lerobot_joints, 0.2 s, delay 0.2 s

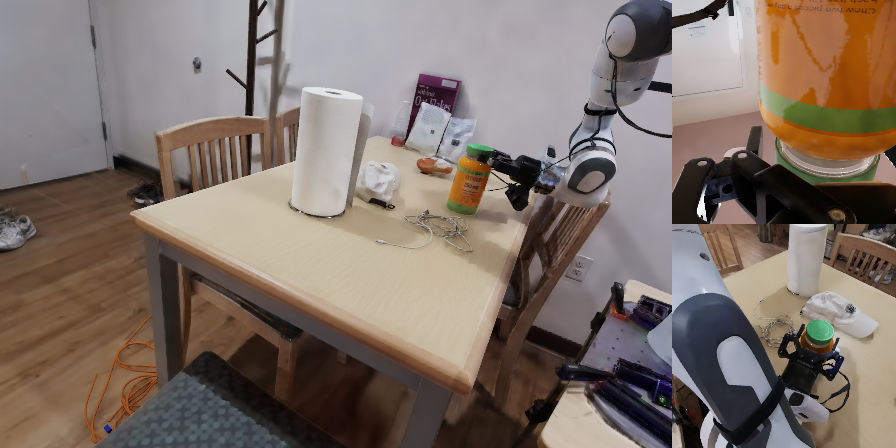R joints -14 44 -35 -123 120 66 -152, 571 -226 172, 83 53 17, -53 85 0, 88. Camera 137 826 408, 58 -69 -43, -71 -69 14
{"j1.pos": -13.7, "j2.pos": 44.3, "j3.pos": -34.8, "j4.pos": -123.1, "j5.pos": 119.7, "j6.pos": 65.9, "j7.pos": -152.4, "grip.pos": 100}

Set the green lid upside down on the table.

{"j1.pos": -13.7, "j2.pos": 43.8, "j3.pos": -34.6, "j4.pos": -123.6, "j5.pos": 119.7, "j6.pos": 66.3, "j7.pos": -152.2, "grip.pos": 100}
